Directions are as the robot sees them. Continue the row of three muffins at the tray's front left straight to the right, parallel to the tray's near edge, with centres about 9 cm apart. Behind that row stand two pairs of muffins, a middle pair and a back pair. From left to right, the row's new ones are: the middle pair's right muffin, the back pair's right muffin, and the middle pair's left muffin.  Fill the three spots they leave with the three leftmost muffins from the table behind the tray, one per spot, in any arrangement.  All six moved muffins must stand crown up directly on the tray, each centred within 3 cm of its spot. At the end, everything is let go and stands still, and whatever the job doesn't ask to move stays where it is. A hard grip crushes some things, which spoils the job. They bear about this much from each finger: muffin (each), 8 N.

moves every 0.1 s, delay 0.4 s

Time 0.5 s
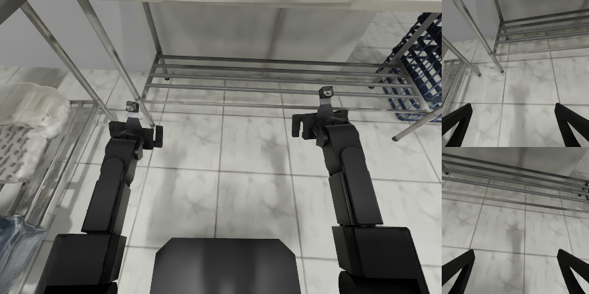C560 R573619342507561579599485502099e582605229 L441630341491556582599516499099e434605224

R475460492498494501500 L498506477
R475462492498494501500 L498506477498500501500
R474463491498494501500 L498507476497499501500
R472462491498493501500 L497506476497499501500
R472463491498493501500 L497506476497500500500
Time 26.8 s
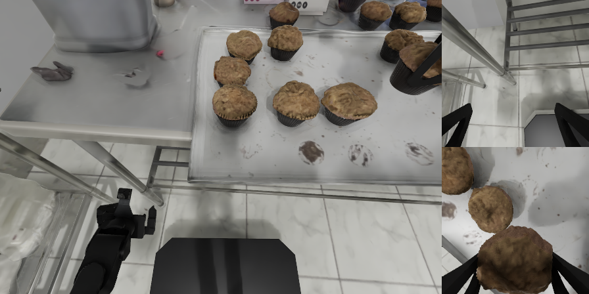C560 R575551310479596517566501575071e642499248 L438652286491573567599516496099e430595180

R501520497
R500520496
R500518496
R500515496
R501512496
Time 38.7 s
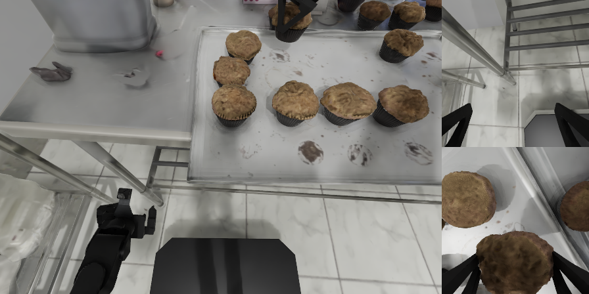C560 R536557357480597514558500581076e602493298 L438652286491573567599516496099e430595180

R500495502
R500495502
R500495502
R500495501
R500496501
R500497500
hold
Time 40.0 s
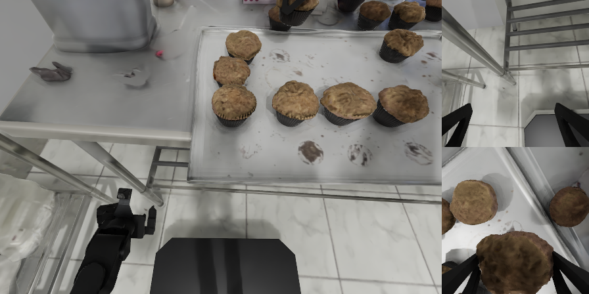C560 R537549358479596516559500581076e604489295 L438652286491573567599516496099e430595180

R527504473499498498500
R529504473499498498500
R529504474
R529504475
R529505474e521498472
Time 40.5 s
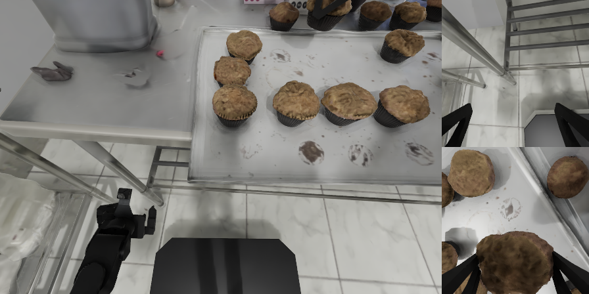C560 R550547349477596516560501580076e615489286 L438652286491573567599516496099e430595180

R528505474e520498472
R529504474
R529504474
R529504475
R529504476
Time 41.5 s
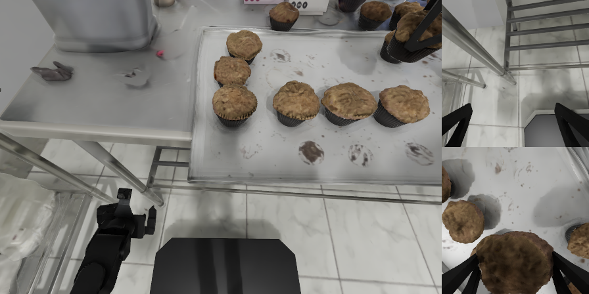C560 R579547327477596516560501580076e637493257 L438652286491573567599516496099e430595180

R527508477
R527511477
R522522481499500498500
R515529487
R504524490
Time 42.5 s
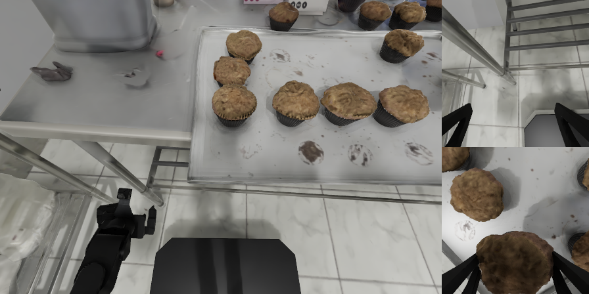C560 R602555310478596516561500579075e646504232 L438652286491573567599516496099e430595180

R498517495
R499515495
R498514495
R498514495
R498515495
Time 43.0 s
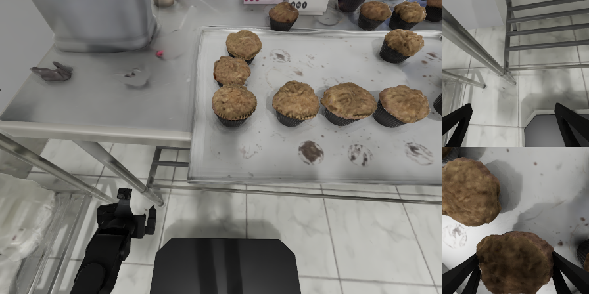C560 R602563310478596517560499580075e646505233 L438652286491573567599516496099e430595180

R498513495
R498510495
R498507496
R498507496
R498507496
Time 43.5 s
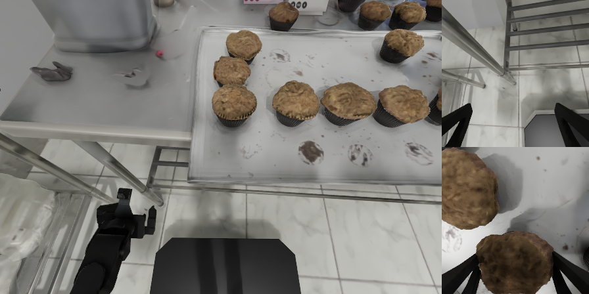C560 R602566310478596517560499580075e646505234 L438652286491573567599516496099e430595180

R498507496
R497504497
R499502499
hold
hold
R499500499500500500524
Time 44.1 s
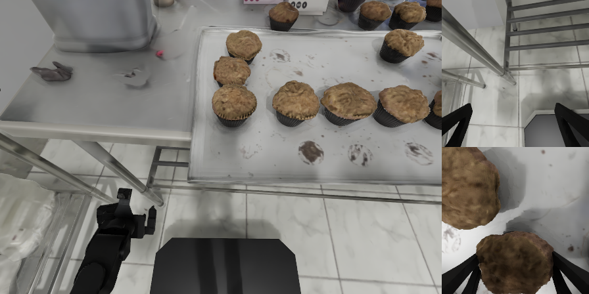C560 R602568309479596516560500580075e646505234 L438652286491573567599516496099e430595180

R499500500500500500524
R499500500500500500515
hold
hold
hold
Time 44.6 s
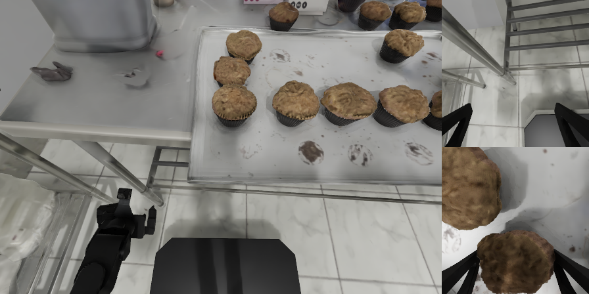C560 R602568309479596516560500580090e646505234 L438652286491573567599516496099e430595180

hold
R500488500
R500477500
R497463503501500501495
R497456505503500501495
R486461508503502501495
R476468509503505501500
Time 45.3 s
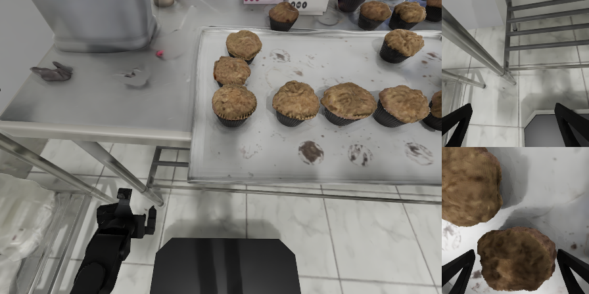C560 R603568308481597514560501580098e646505234 L438652286491573567599516496099e430595180

R464479508502504501500
R460486507502504501500
R459491506501503501500
R459493506501503501500
R459495506501504501500
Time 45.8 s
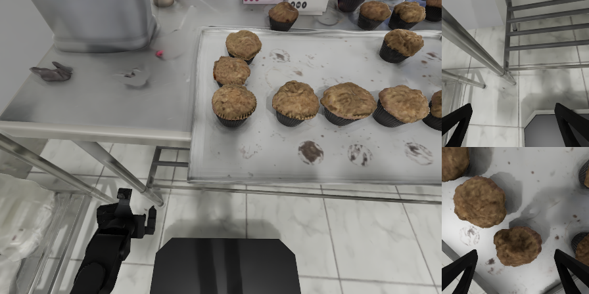C560 R598553311482597516566500575092e645502236 L438652286491573567599516496099e430595180

R460496505500504500500
R459498504500504500500
R459499505500504501500
R460499503499503501500
R461499504499504500500
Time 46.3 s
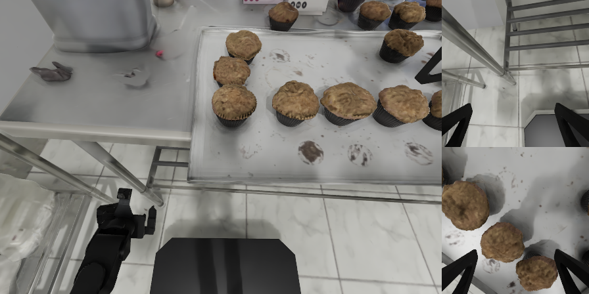C560 R582551316483597520574499567092e642497247 L438652286491573567599516496099e430595180

R460498505500504500500
R460499505500504500500
R461499505499505501500
R460499505499505501500
R461498507500505501500
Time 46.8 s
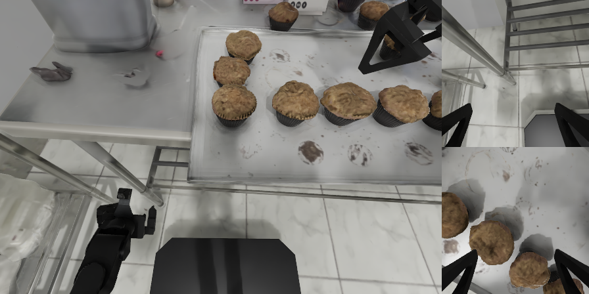C560 R564551320486597522582499557092e633490264 L438652286491573567599516496099e430595180

R461498507500505501500
R462498509499506501500
R462498510499506501500
R462497511500507501500e465509530
R462497510500507501500e465513528
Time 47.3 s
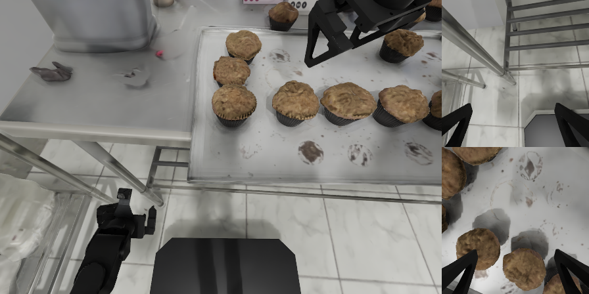C560 R544552324488597523588499547092e616486283 L438652286491573567599516496099e430595180

R461498511500507502500
R463497511500506501500
R468496511500506502500
R474497509499506502500
R480498507499505501500
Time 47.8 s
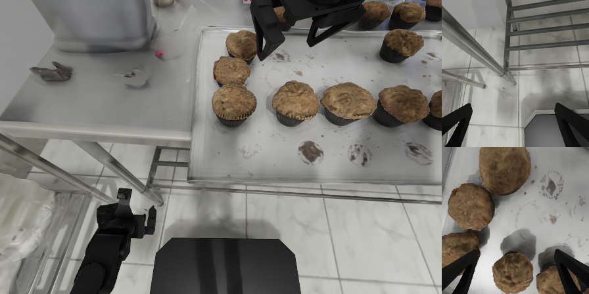C560 R528552327491597524593499538092e600488297 L438652286491573567599516496099e430595180

R483497506499504501500
R489498503499503501500e490506505
R492498503499503501500e494506504
R491499504
R490497503
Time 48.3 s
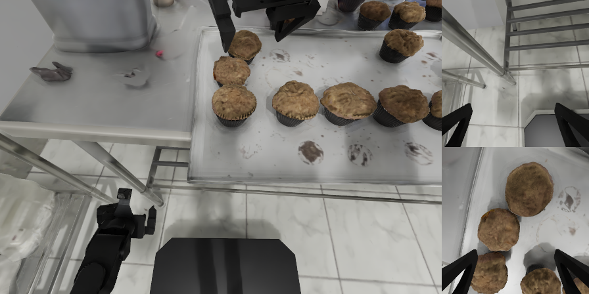C560 R513552331494596526596499529092e585489305 L438652286491573567599516496099e430595180

R490496504
R492497504
R491497504500502502500
R493497503
R496497503
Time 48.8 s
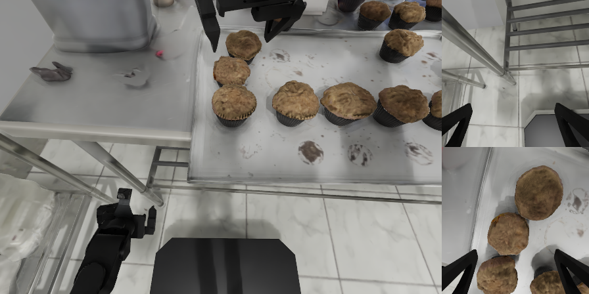C560 R509553332494597525596499528092e580491307 L438652286491573567599516496099e430595180

R498497503
R499497503
R498497502
R499497502
R499498501
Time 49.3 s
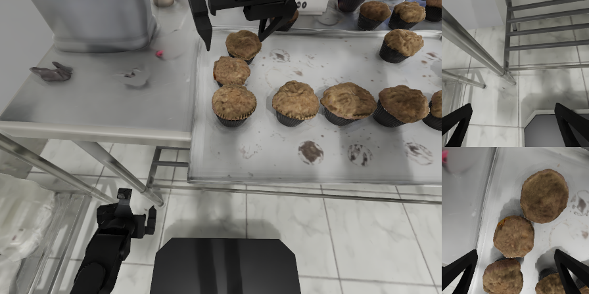C560 R507553332494597525596499527092e578491307 L438652286491573567599516496099e430595180

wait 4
R499508500500501500495
R498517500500501500495
R498526498498500500495
R499524499
R501519500
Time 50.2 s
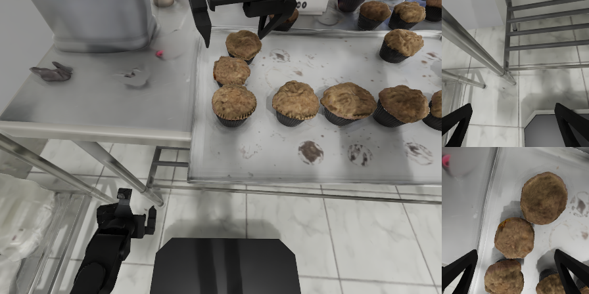C560 R507552333493596526597500525091e578492308 L438652286491573567599516496099e430595180

R501516500
R502514500
R501513499
R501511500
R501510500
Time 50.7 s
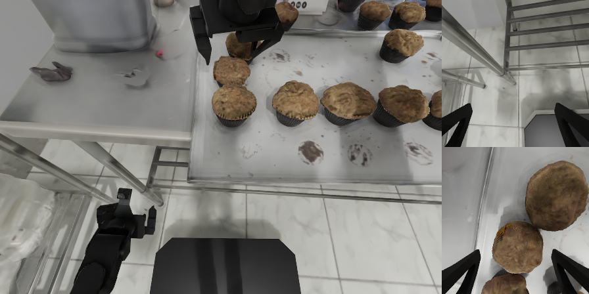C560 R505561333492597524597502525085e577499310 L438652286491573567599516496099e430595180

R502510500501500499495
R502509500501500499495
R502509499500499499495
R501506499
R502503499
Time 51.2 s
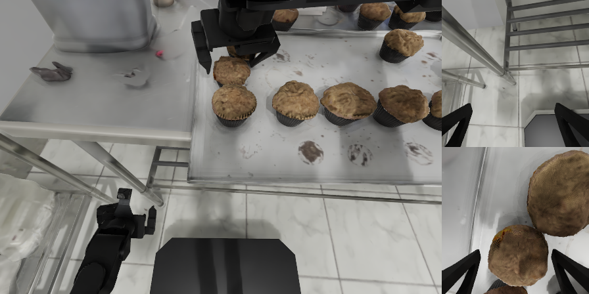C560 R505566333492597524597502524084e577504311 L438652286491573567599516496099e430595180

R501502500
R501502500
R502502500
R501502499
R501501499
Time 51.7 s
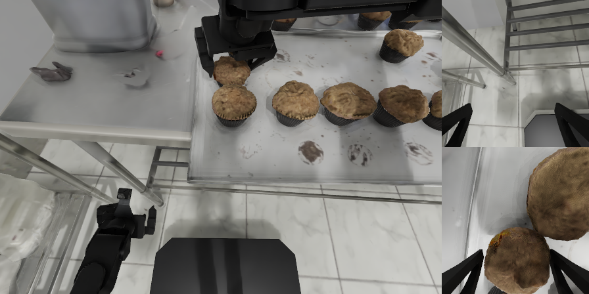C560 R506568333492597525597501524078e577505311 L438652286491573567599516496099e430595180

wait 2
R501500500500500500495
R501500500500500500495
R500500500500500500495
R500500500500500500495
R501500500500500500495
R501500500500500500495
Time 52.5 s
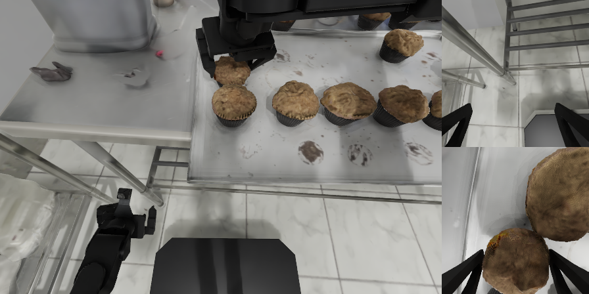C560 R506569333493597525597501524075e577505311 L438652286491573567599516496099e430595180

R500500499500500500495
R500500499500500500495
hold
hold
hold
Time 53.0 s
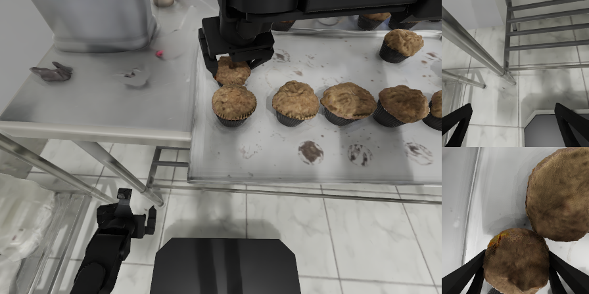C560 R506569333493597525597501524067e577505311 L438652286491573567599516496099e430595180

R500495500
R500489500
R500478500
R500468501
R499459503
R499457502
R500462503
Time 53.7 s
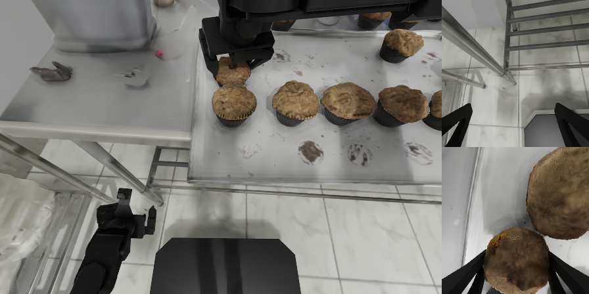C560 R506568333493597524597500525065e577504311 L438652286491573567599516496099e430595180

R500468503
R501481503
R501489504
R501494504
R501494503
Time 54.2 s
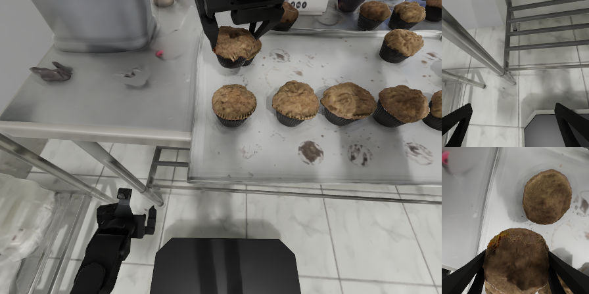C560 R506552332494597525596499526065e577492308 L438652286491573567599516496099e430595180

R501494503
R501494503
R501494504
R501496502
hold
hold
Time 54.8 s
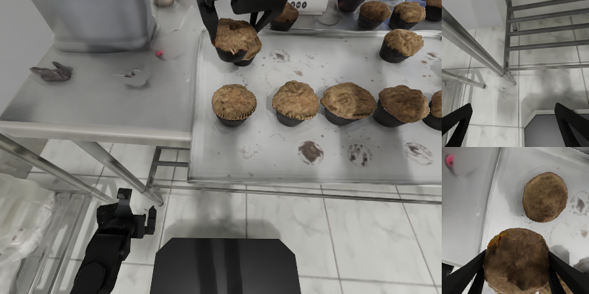C560 R506550332493597525596500526065e577490307 L438652286491573567599516496099e430595180

hold
R511500498500499499500
R521500496500497499500
R534500494500496499500
R538503491500495499500
R538503490500494499500
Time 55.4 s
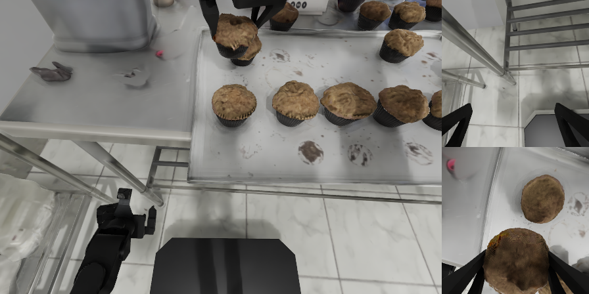C560 R506549333493596525597500525065e577489307 L438652286491573567599516496099e430595180

R537503489500494499500
R537502489501494499500
R537502490501494498500
R538503490501494498500
R537502491501494499500
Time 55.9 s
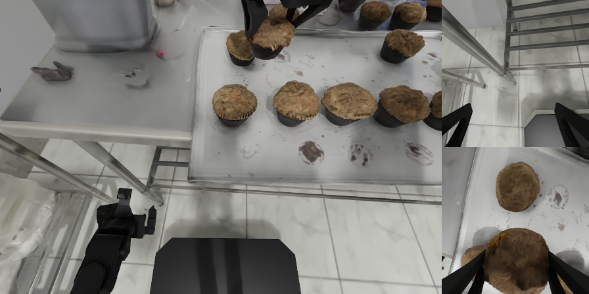C560 R522548331490597524595502531065e595488300 L438652286491573567599516496099e430595180

R537503491501495499500
R537503492501495499500
R537503490500494498500
R537502491500495498500
R537502491501496499500
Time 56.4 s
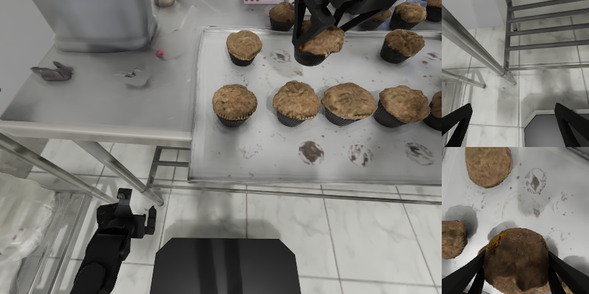C560 R539548327488596524591502541065e613488287 L438652286491573567599516496099e430595180

R536503491501495499500
R537503490500495499500
R537503492500496499500
R538502494500496499500
R538502496500497499500
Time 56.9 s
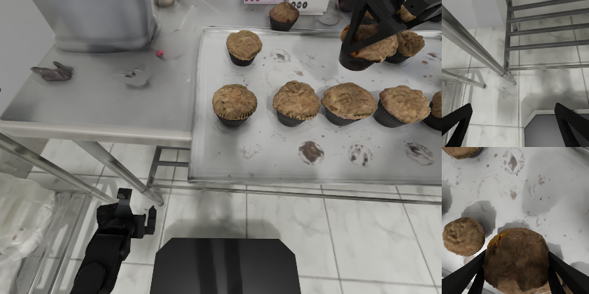C560 R555547324486596523587501548065e627490273 L438652286491573567599516496099e430595180

R539501497501498500500
R539501496501498499500
R540502496500498499500e511505469
R539502496500497500500e509505471
R540502496500498499500
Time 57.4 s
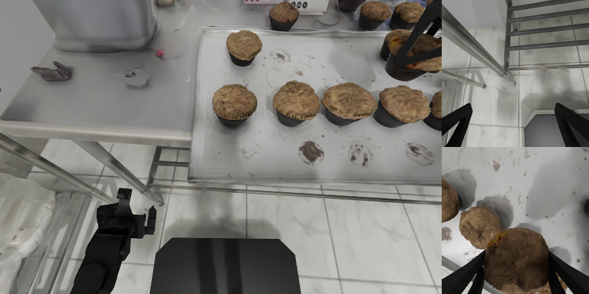C560 R574548318484596521581501559065e639496254 L438652286491573567599516496099e430595180

R540502496500498499500
R540502496500498499500
R540502497500498500500
R540502496500498499500
R541503496500498499500
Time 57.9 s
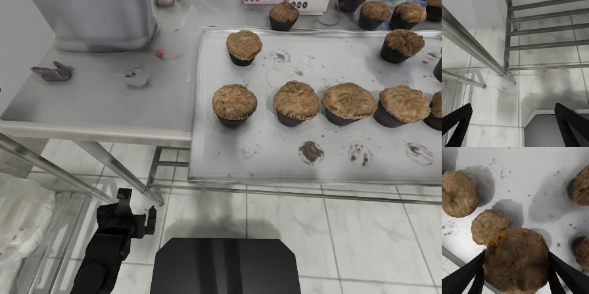C560 R592548314482596520575500566065e644500239 L438652286491573567599516496099e430595180

R540504496500497499500
R541505496499499500500
R537511496499499500500
R534519496499499500500
R522529496
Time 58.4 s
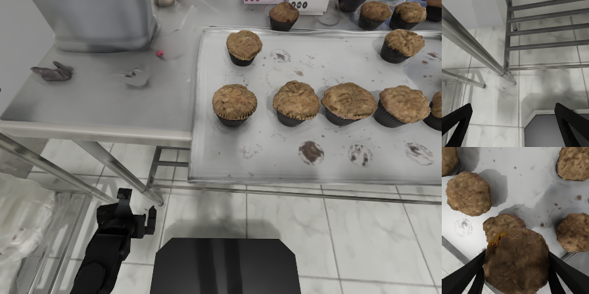C560 R608548311481596519569499572065e646505230 L438652286491573567599516496099e430595180

R513535497497502499500
R505529496497500499500
R503524497497500498500
R503521498
R501521496
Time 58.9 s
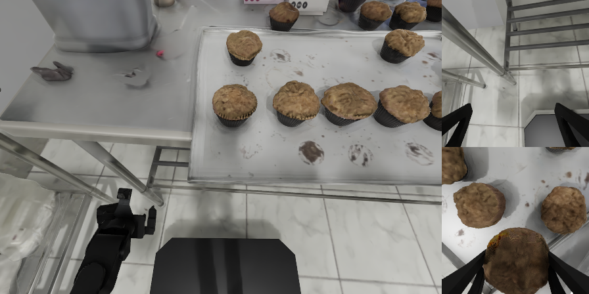C560 R624554310479596520566498575065e647507226 L438652286491573567599516496099e430595180

R501518497
R501515497
R501512497
R501512497
R501513497
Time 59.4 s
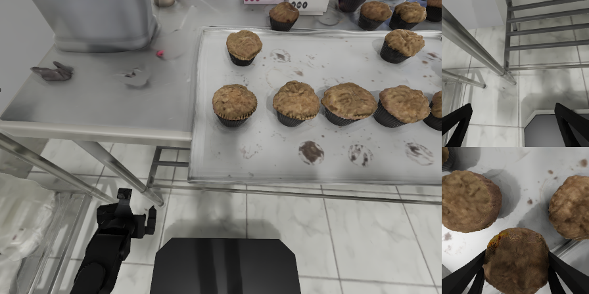C560 R624562309480596519566499575065e647508226 L438652286491573567599516496099e430595180

R501515497
R501513497
R501510497
R501507498
R501506498
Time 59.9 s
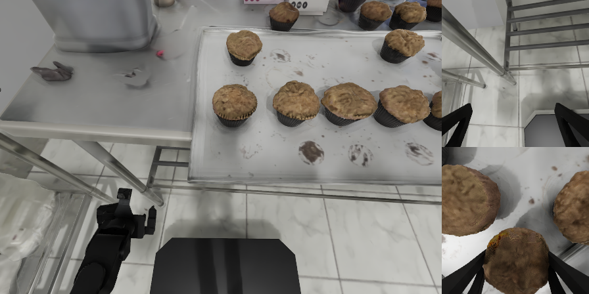C560 R624566309480596519566499575065e647508227 L438652286491573567599516496099e430595180

R501506498
R500504498
R500502499
hold
hold
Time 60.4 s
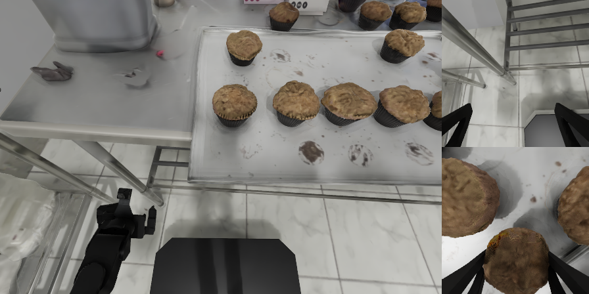C560 R624568309480596518566499575065e647508227 L438652286491573567599516496099e430595180

hold
hold
R499501500500499500525
R499500500500499500525
R499500500500500500516
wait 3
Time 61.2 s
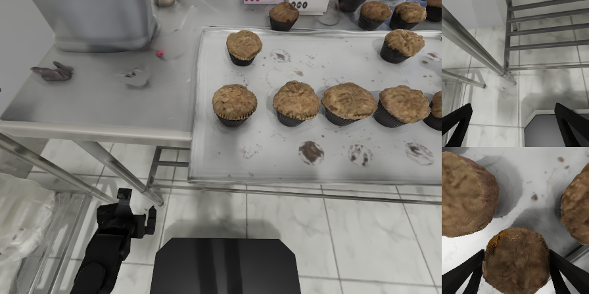C560 R625569309481597518566499575081e647508227 L438652286491573567599516496099e430595180

hold
R500488501
R500477500
R498464504503500502496
R498458506504501502500
R496463514503508501500
R492468522503514500500
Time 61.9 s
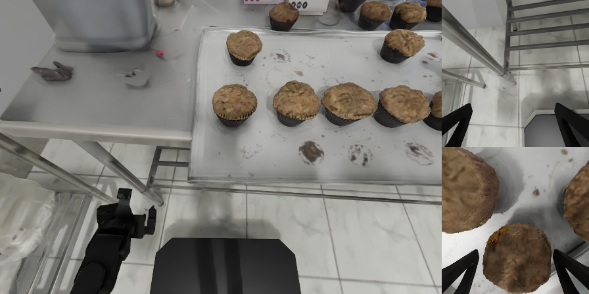C560 R626569308483597516567500575089e647508227 L438652286491573567599516496099e430595180

R485477528503515500500
R481483531504515501500
R483491531503515500500
R484494531502516500500
R484497531502516499500
